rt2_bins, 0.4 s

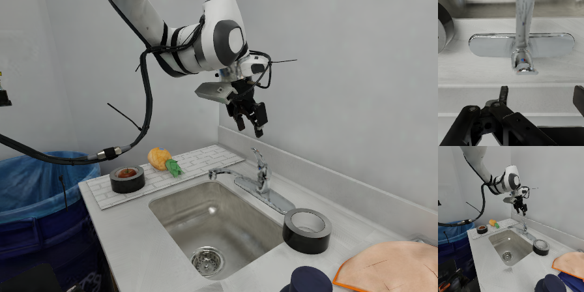R 716 86 224, 31 -7 -95, 18 98 -1, 74. Camera 165 -341 455, 65 66 -37, 71 -70 -1

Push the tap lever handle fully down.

0 137 123 116 127 127 127 42
